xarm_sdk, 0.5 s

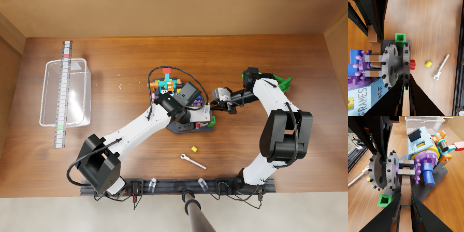R 316 -139 117, -7 80 -60, 100 9 0, 17. L 246 -50 131, 3 -39 -92, -100 -6 0, 11. Camera 29 18 894, 30 0 -95, -1 -100 -1
right.set_servo_cartesian([315.8, -138.7, 116.9, 179.7, -53.5, 95.2])
right.set_gripper_position(151)
left.set_servo_cartesian([246.3, -50.0, 131.1, -179.8, -23.1, -86.4])
left.set_gripper_position(92)

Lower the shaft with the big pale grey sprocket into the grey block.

right.set_servo_cartesian([313.4, -122.6, 121.4, 181.4, -55.9, 93.9])
right.set_gripper_position(0)
left.set_servo_cartesian([246.2, -50.2, 130.9, -179.8, -23.2, -86.4])
left.set_gripper_position(0)
